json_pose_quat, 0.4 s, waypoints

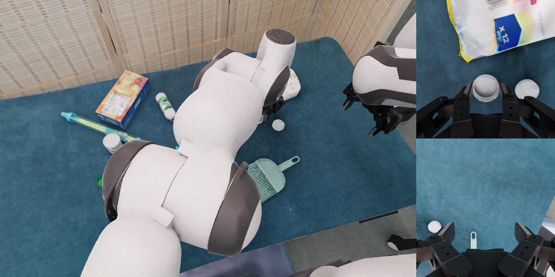R 356 -457 202, 0 0 -100, -98 -20 0, 85. L 538 -275 47, -1 1 -100, -23 -97 -1, 37. Camera 95 51 840, 46 -16 -87, -33 -95 0
{"right": {"position": [0.356, -0.457, 0.202], "rotation": [0.000, 0.773, -0.634, -0.002], "gripper": 0.085}, "left": {"position": [0.538, -0.275, 0.047], "rotation": [0.005, -0.993, 0.116, 0.004], "gripper": 0.037}}

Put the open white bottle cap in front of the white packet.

{"right": {"rotation": [0.001, 0.774, -0.634, -0.002]}, "left": {"position": [0.538, -0.275, 0.021], "rotation": [0.003, -0.993, 0.117, 0.002], "gripper": 0.012}}
